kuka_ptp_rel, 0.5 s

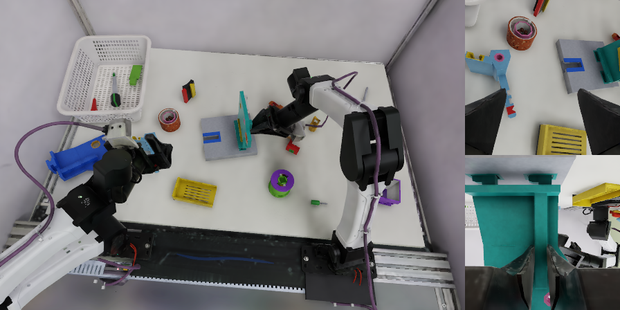R joints 17 118 87 -56 -46 96, 342 -48 112, -16 70 -70, -98 -22 0, 14. L joints -35 28 19 -13 -28 -31, 235 216 150, 94 -10 -32, 2 -94 35, 85. Camera -122 -14 829, 46 2 -89, 7 -100 1

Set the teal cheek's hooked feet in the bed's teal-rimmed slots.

R: PTP_REL {A1 0.08, A2 0.28, A3 -0.30, A4 0.68, A5 -0.04, A6 0.09}
R: GRIP(0.0)
